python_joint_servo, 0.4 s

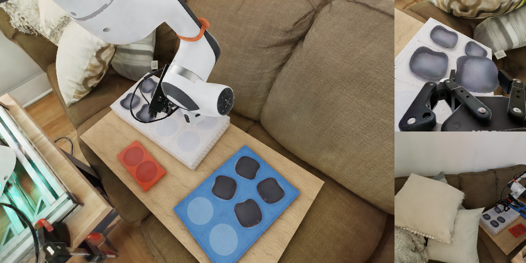R joints -31 65 7 -95 48 114 -6, 505 -26 316, -4 86 -50, 88 27 40, 74. Camera 278 -518 880, 30 42 -86, 70 -71 -11
arm.servo_j([-0.542, 1.130, 0.131, -1.663, 0.835, 1.987, -0.096])
arm.gripper.move(0.074)

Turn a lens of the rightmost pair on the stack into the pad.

arm.servo_j([-0.640, 0.994, 0.158, -1.873, 0.794, 2.039, -0.541])
arm.gripper.move(0.034)
